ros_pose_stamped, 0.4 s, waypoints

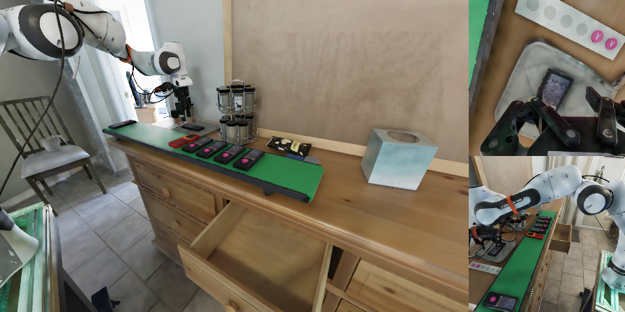R 712 281 61, 2 1 -100, 79 61 2, 68. Camera 250 -611 335, 59 66 -47, 73 -68 -4
pose: {position: {x: 0.7125, y: 0.2806, z: 0.0610}, orientation: {x: 0.440, y: 0.898, z: 0.009, w: 0.007}}
gripper: {position: 0.0682}

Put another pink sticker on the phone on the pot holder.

pose: {position: {x: 0.7143, y: 0.3244, z: 0.0615}, orientation: {x: 0.200, y: 0.979, z: -0.006, w: 0.027}}
gripper: {position: 0.0679}
